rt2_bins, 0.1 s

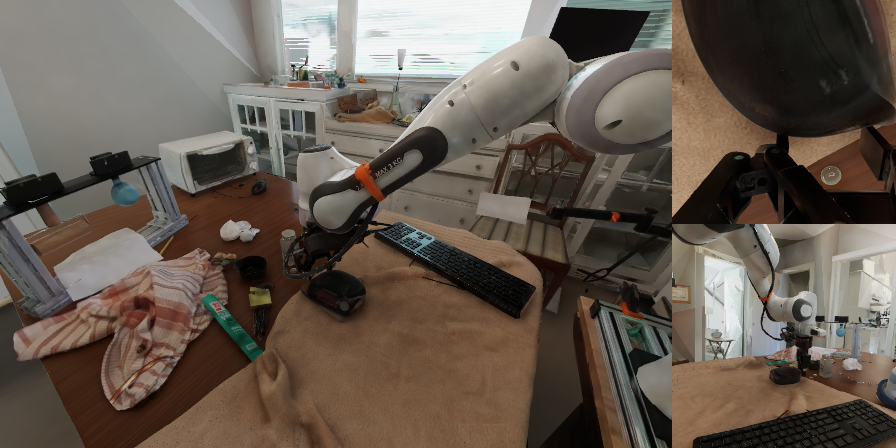R 731 79 36, 0 2 -100, 54 84 2, 56. Camera 396 524 544, 45 -72 -53, -85 -53 0

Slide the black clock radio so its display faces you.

0 125 133 128 128 128 142 92
